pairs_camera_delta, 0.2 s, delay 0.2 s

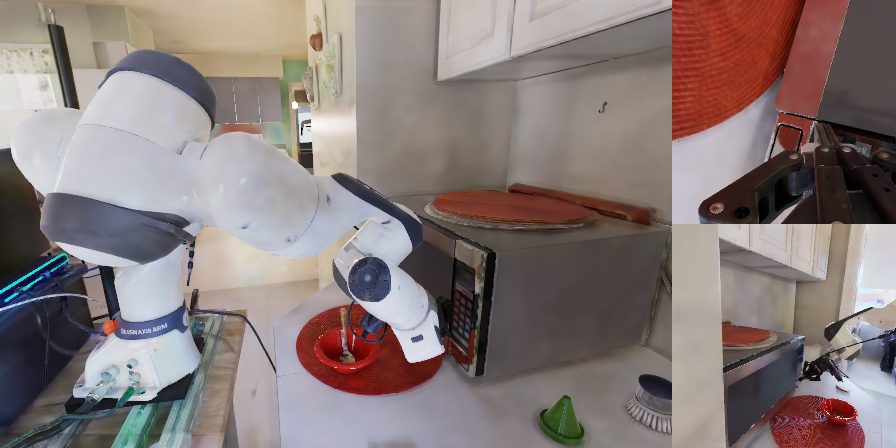R 241 241 723, 55 46 69, 47 -86 20, 0. Camera 526, -2 -96 -27

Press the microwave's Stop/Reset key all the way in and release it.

position x=+15 y=+4 z=+2 rotation rx=-1.2 ry=-1.1 rz=-1.5 grip=+1
